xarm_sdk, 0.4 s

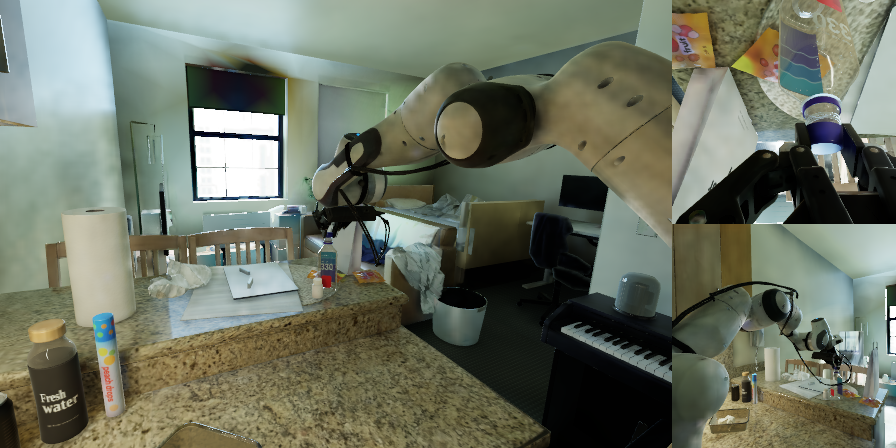R 879 -13 309, 54 -8 -84, 15 99 0, 29. Camera -4 465 539, 85 -49 -19, -49 -87 3
arm.set_servo_cartesian([879.3, -13.4, 308.9, -179.8, 33.4, 171.6])
arm.set_gripper_position(280)

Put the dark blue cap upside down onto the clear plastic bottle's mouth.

arm.set_servo_cartesian([879.4, -12.9, 306.5, -179.9, 33.9, 171.5])
arm.set_gripper_position(0)
